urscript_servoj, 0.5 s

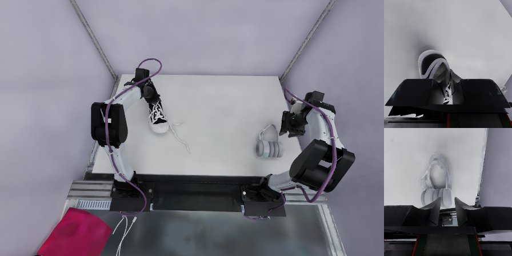R joints -25 86 68 -57 -4 -13, 262 -422 126, 28 -5 -96, -19 -98 0, 40. L joints -5 115 87 -25 7 -32, 484 230 92, 58 -16 -80, 29 -88 38, 9. Camera -121 16 851, 49 2 -87, 3 -100 -1
servoj([-0.4345, 1.4983, 1.1930, -0.9871, -0.0702, -0.2312]) # right
rq_move(138) # right
servoj([-0.0930, 2.0008, 1.5128, -0.4423, 0.1170, -0.5509]) # left
rq_move(230) # left

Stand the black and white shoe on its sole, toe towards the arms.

servoj([0.1836, 2.3138, 1.9577, -0.6646, 0.4782, -0.0777]) # left
rq_move(255) # left
